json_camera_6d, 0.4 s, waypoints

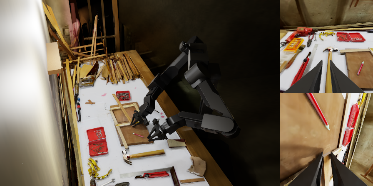R -48 218 1782, -66 73 17, -65 -44 -62, 20. L 58 266 1502, -83 55 8, -29 -55 79, 19. Camera 1228, 0 -83 -56
{"right": {"position": [-0.048, 0.218, 1.782], "rotation": [0.382, 0.519, -0.765, -0.650, -0.437, -0.621], "gripper": 0.020}, "left": {"position": [0.058, 0.266, 1.502], "rotation": [-0.483, -0.629, -0.610, -0.285, -0.545, 0.788], "gripper": 0.019}}

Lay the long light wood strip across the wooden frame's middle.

{"right": {"position": [-0.049, 0.218, 1.781], "rotation": [0.387, 0.519, -0.763, -0.645, -0.439, -0.625], "gripper": 0.000}, "left": {"position": [0.058, 0.266, 1.502], "rotation": [-0.484, -0.628, -0.609, -0.285, -0.545, 0.788], "gripper": 0.020}}
